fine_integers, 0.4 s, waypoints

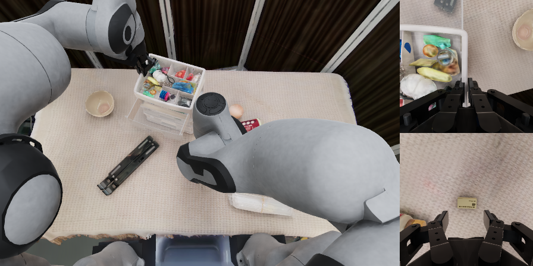R 376 -75 81, 0 0 -100, -34 94 0, 53. L 618 137 223, -1 0 -100, 37 93 0, 5. Camera 133 -35 842, 36 -2 -93, -5 -100 1
37591,-7469,8125,-5411,30929,15,5281,61788,13695,22345,-5909,-30795,-62,488

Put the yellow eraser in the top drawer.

37585,-7448,8061,-5440,30928,44,5304,61507,13690,21466,-5731,-30828,88,10
